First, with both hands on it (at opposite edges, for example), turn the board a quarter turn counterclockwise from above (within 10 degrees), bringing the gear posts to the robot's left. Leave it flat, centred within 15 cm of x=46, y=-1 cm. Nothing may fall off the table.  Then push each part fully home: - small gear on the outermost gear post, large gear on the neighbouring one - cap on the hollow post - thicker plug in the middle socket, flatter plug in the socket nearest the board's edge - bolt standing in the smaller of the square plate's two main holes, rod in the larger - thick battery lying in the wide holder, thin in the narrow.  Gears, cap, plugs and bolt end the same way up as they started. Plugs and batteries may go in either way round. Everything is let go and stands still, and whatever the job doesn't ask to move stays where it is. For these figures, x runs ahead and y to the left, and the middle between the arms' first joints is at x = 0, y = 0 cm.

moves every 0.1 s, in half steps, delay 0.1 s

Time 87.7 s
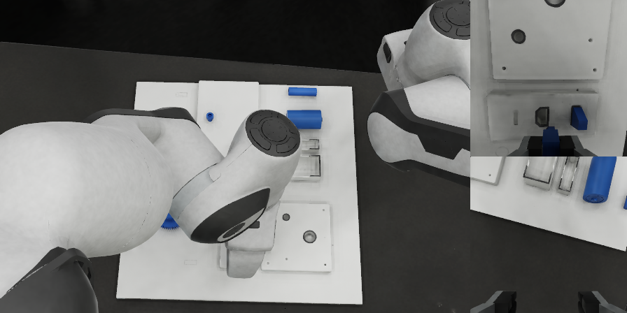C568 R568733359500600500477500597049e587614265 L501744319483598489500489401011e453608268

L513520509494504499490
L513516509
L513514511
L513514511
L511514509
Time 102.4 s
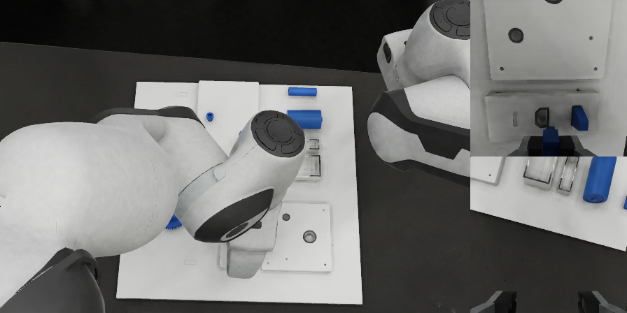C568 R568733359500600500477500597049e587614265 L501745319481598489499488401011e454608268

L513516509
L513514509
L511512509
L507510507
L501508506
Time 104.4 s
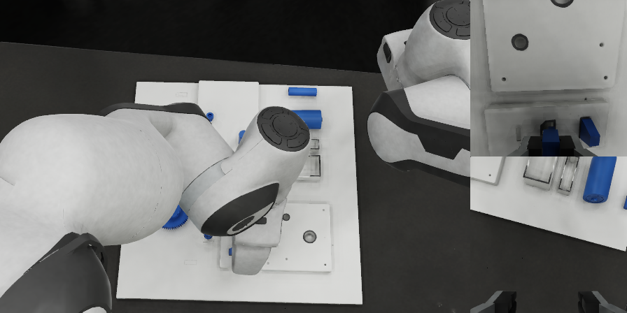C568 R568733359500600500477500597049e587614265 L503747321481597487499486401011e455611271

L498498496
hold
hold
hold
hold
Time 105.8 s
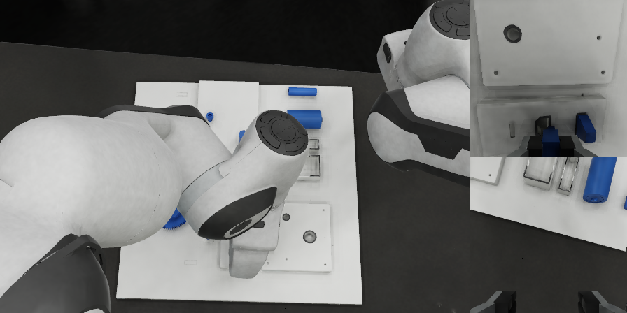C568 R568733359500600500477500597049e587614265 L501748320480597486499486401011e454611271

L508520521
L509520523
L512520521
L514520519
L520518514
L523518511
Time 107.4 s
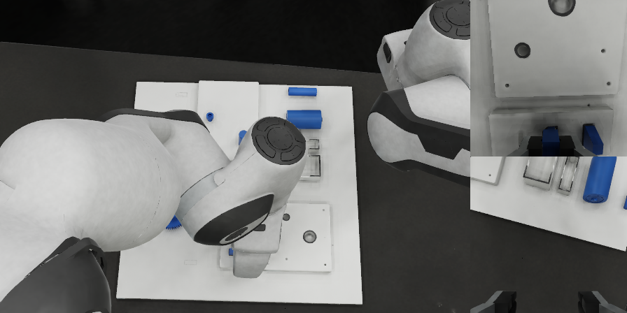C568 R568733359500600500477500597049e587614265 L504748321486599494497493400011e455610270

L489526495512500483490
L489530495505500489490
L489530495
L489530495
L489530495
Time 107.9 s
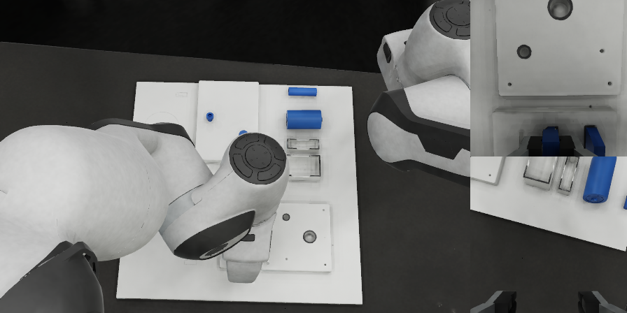C568 R568733359500600500477500597049e587614265 L504748321494600500497500400011e454609269

L489530495
L489530495
L489530495
L489530495
L489530495
L496510496
L500492498
L498488498494498503490
L496484498489498507490
L496484500483498514490
L498486504482500516490
L503494508480500516490
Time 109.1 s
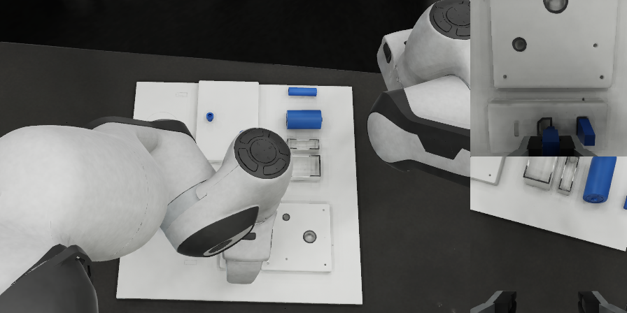C568 R568733359500600500477500597049e587614265 L502746319488599496499496400011e453608268

L505502508481500514490
L509510507485500508490
L511520507488502503490
L515524506490502499490
L515522506492502499490
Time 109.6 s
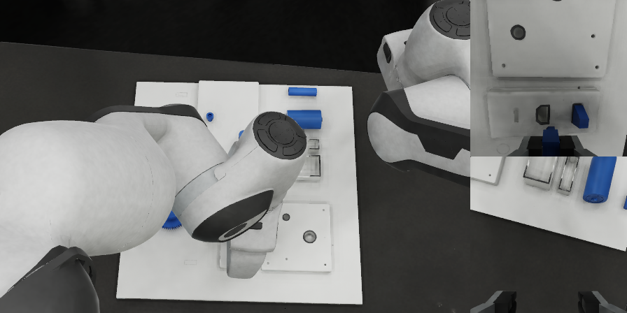C568 R568733359500600500477500597049e587614265 L500744319480597490500490401011e453608268

L517520508492502499490
L517516508494502497490
L517514508494502497490
L517514506494502497490
L515514506
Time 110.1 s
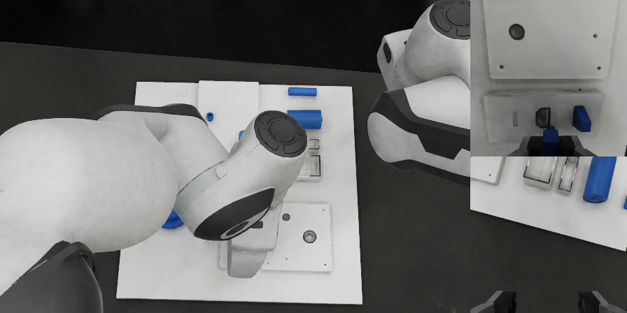C568 R568733359500600500477500597049e587614265 L501745320480597488500488401011e454609270

L511512505
L506508503
hold
hold
L498496498
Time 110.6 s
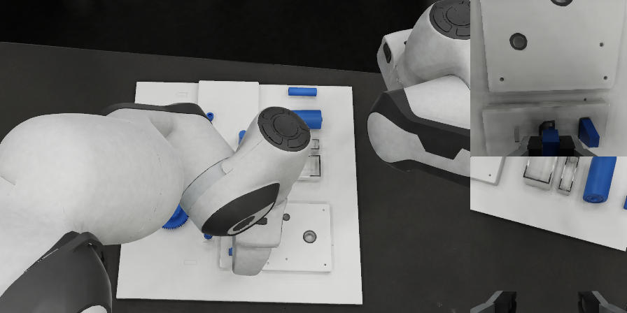C568 R568733359500600500477500597049e587614265 L503748320481597486499486401011e455612272

L498494498
L496494498
L496494498
L496494498
L496494498
L496494498
L496494498
L496496498
L496496496
L498498496
L498500496
hold
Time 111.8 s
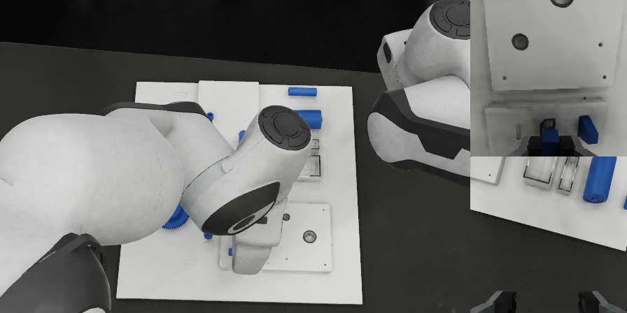C568 R568733359500600500477500597049e587614265 L503747321481597486499486401011e454611271

hold
hold
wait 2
L500500502491498493490
L500500502482498484490
L498508504484498486490
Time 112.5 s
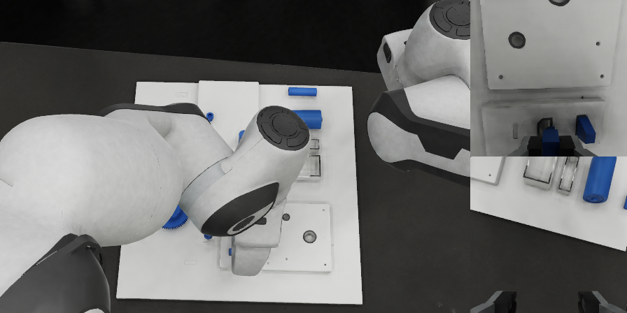C568 R568733359500600500477500597049e587614265 L503747320482597484500484401011e454611271

L497514506489500489490
L501518506493500495490
L506524501493500495490
L510528501496500496490
L510526503496500496490
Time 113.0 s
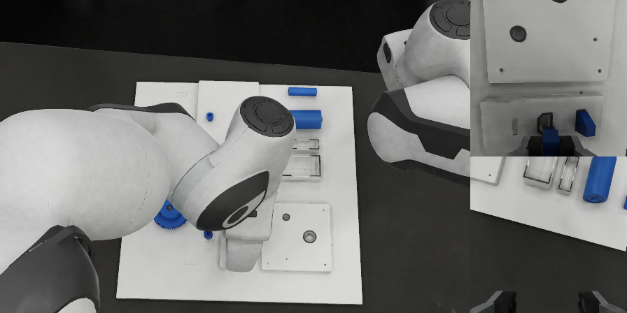C568 R568733359500600500477500597049e587614265 L501747320486597480500480402011e452611272

L511524507
L511522511
L511522513
L512522517
L512522517
L510522519
L510520517
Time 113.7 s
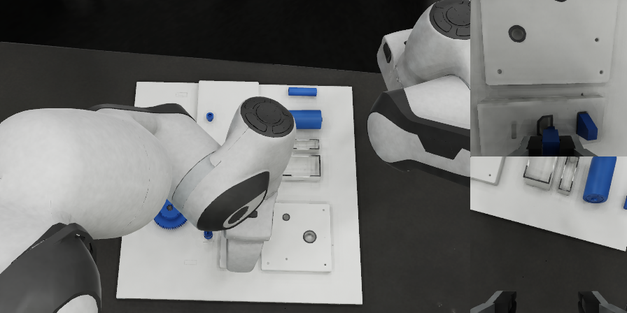C568 R568733359500600500477500597049e587614265 L501748320486597480500480402011e452612273

L508520515
L508520513
L507520511
L507520511
L505520509
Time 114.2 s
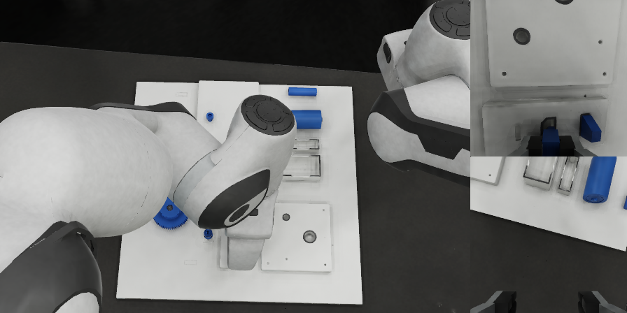C568 R568733359500600500477500597049e587614265 L502748321486597480500480402011e453612273

L505520509
L505520509
L505520509
L505520508
L505520508
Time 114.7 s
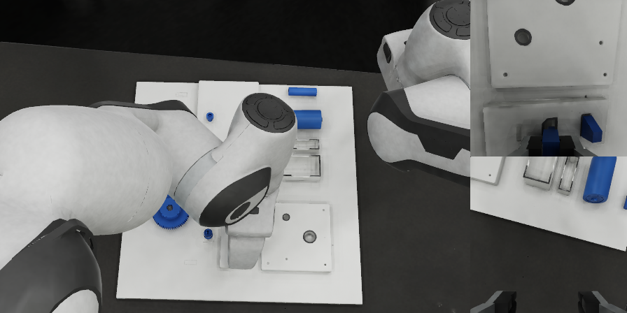C568 R568733359500600500477500597049e587614265 L502748321486597479500479402011e452613273

L507520507
L509520507
L511518507
L513520507
L515520504
L515520504
L514520502
L512518503
L512518503
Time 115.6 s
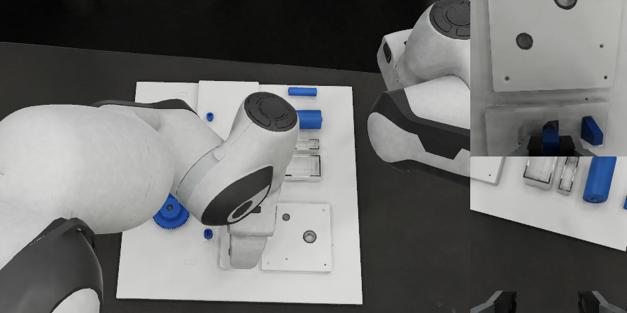C568 R568733359500600500477500597049e587614265 L503748321486597479500479402011e453613274

L512518503
L510518503
L510518503
L510518503
L510518503
L512518503
L514518502
L514518502
L514518502
L512514503
L513510505
L513510505
L513510505
L513510505
L513508505
L513508505
L513508505
L508510503509502493490
L506510499519502486490
L502510498526502481490
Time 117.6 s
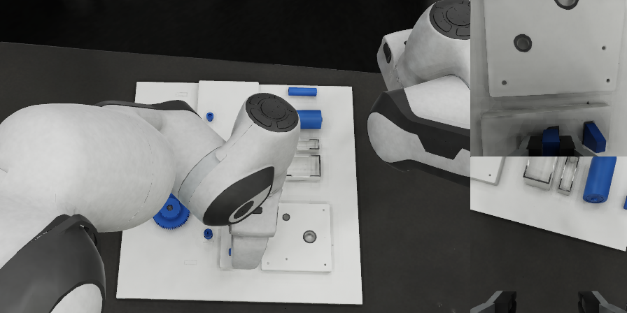C568 R568733359500600500477500597049e587614265 L503749321486597479499478402011e453614274

L500510496534502478490
L497512494534500478490
L495512494534500478490
L497510494524498485490
L498510496515498490490
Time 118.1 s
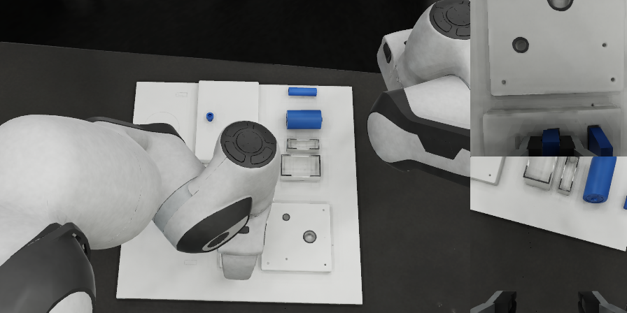C568 R568733359500600500477500597049e587614265 L503750321497600494496494400012e451611272

L498510496509498495490
L498510496506498497490
L498510496506498497490
L498510496
L498510496
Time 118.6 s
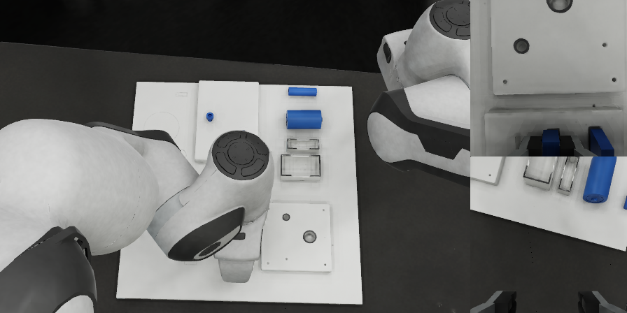C568 R568733359500600500477500597049e586614265 L503750321499600498496498400012e452611272

L498510496
L498510496
L498510496
R486494500 L498502498504498498514
R474490501 L500494500504498498511
R476490501 L500482500504498498511
R480490498 L500468500
R490490497 L490432501
R496492496 L482398502
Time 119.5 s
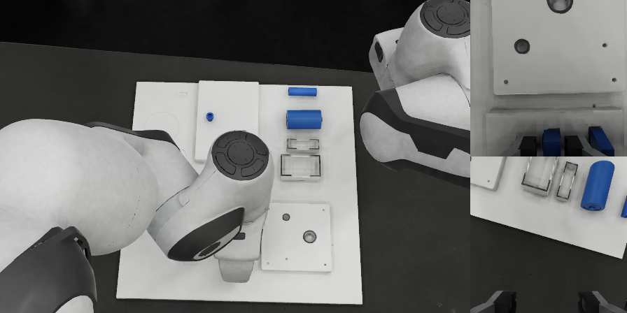C568 R565733360500600500475500597049e585614266 L503750321500600498496498400022e451610271

R500492496 L446376504
R500492496 L412368502
R500492496 L371394502
R499492494 L347424499
R461492496 L335456498503502506510
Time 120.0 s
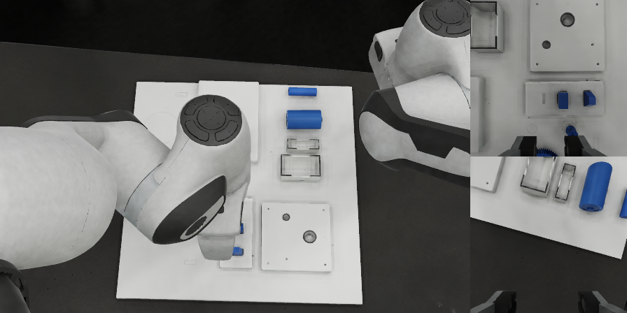C568 R564733360499600500476500597049e585614266 L494733326502600499497499400022e443601262

R425492496 L333476497500502504510
R381496497 L339484498500502502514
R349498497 L341486504502500502508
R335500496500500498494 L344486507502500502514
R333502499500500498494 L346486509504500502510
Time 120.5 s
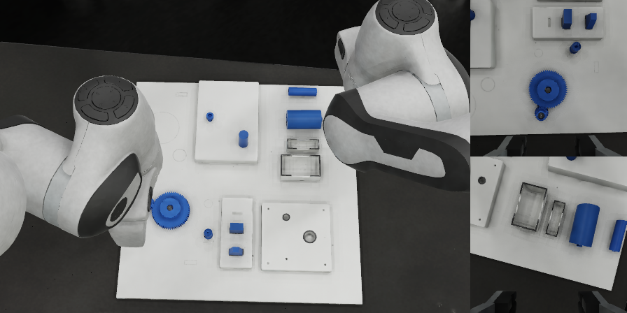C568 R547732360499600500477500597048e579614268 L464730330500600498497498400039e434596256

R339502502500500498492 L362486507504502500509
R344504507 L376486506
R358514510 L409486500
R369526515 L437486497
R403548515 L469486495
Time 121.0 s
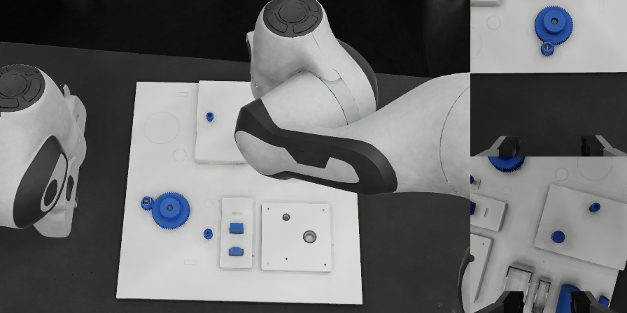C568 R516730358500600500477500597037e567615272 L440730333501600498497498400048e427596255

R434568518 L487486495
R470570517 L495486494
R492566519 L497486494
R502548520 L495486494
R502532520 L495486494
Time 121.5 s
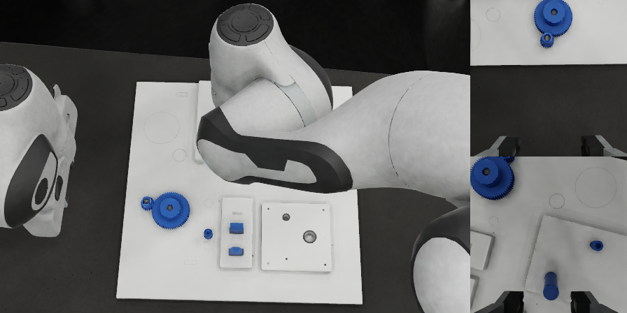C568 R504737358499600497478503597037e561621277 L437730333501600498496498400048e426596255

R500522518506498499500 L497486494
R498516516506498499500 L497490492
R497514512506498499500 L497494492
R497512508 L499498494
R498508504
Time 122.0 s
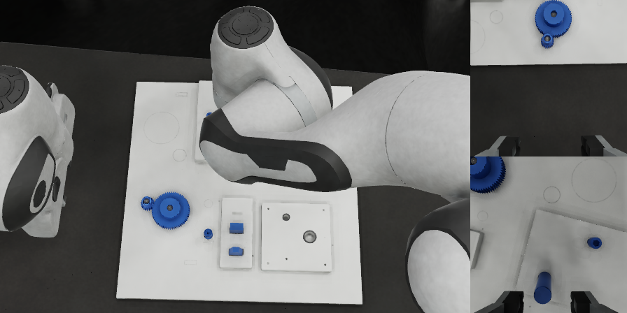C568 R505739360500600499477501597037e560623278 L437728332500600500496500400048e427595253

hold
hold
L500504502
L500504502
L500504502
L500504502
L500504502
L500504502
L500502502
L500502502
L502502502
L502502502
L502502502
L502502502
L500502504
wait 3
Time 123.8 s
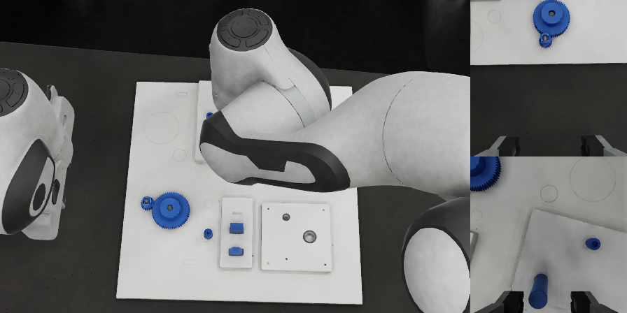C568 R504740360500600500477500597037e560624279 L437729332500600500496500400048e427595252

hold
R502506496
R503514494
R503522492
R503528492
R501534494
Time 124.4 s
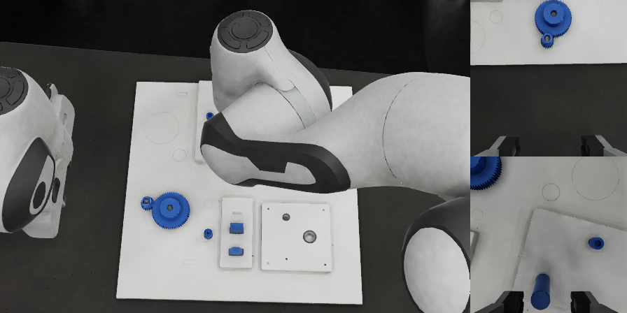C568 R505741360500600500477500597037e560624279 L437729332501600500496500400048e427595253

R499536494
R496540496
R496540496
R494534499
R492526501
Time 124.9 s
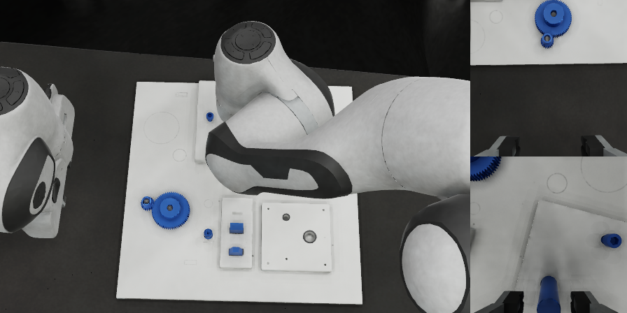C568 R506745358500600500477501597037e560625280 L437729332501600500496500400048e427595253

R492518503
R492514503
R492512503
R494514503
R494512503
R496510504
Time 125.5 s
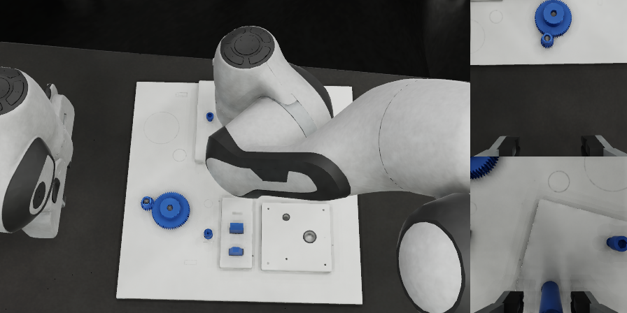C568 R506747358500600500477500597037e560626280 L437729332501600500496500400048e427595253

R496506504
R499502506
R499500506
R501498506
hold
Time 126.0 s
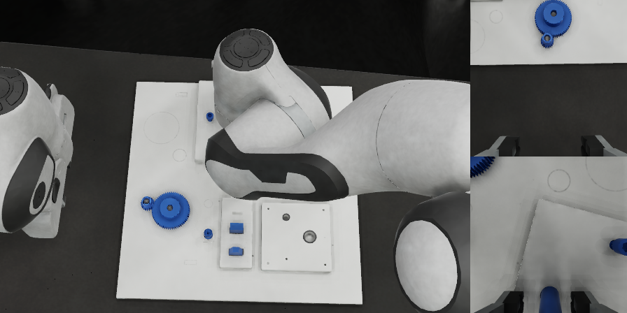C568 R505748358500600500477500597037e560627281 L437729332501600500496500400048e427595253

hold
hold
hold
hold
R500500498500500500469
R500500498500500500469
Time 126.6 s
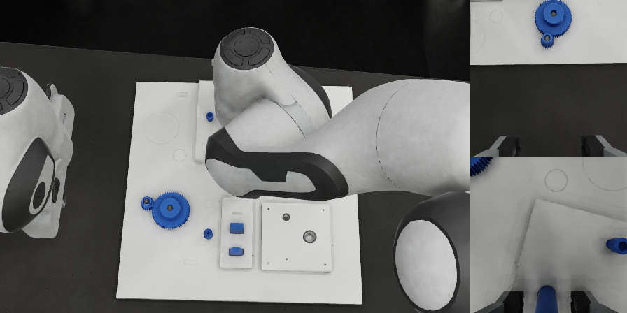C568 R505748359500600500477500597031e560627281 L437729332501600500496500400048e427595253

R500500498500500500483
R500500498500500500492
R500500498500500500492
R500500500500500500492
R500492500
R502484500
R502464500
R502444500
R507432491
R512424483498500500490
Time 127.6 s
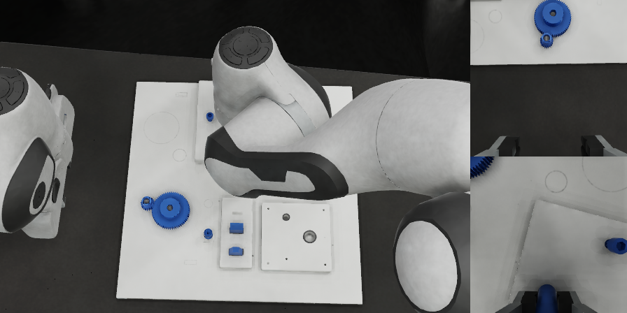C568 R505747359500600500477500597015e560626280 L437729332500600500496500400048e427595253

R529432454496500500490
R548448426492500501490
R573466383488498499490
R590478355486498500490
R599482340486498500490
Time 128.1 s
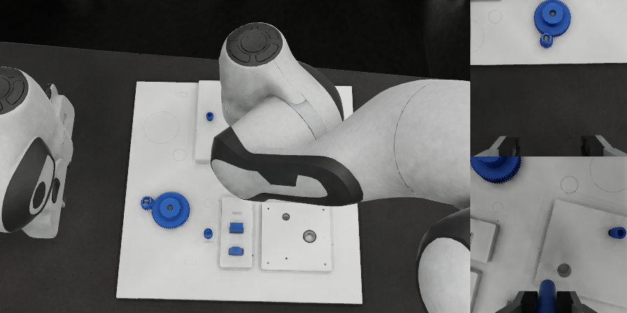C568 R510740352502600498478502597015e562619275 L437729332500600500496500400048e427595253

R600480334486498502490
R595478340488498501490
R589476347490498501490
R572484373492498501490
R557490397494498501490
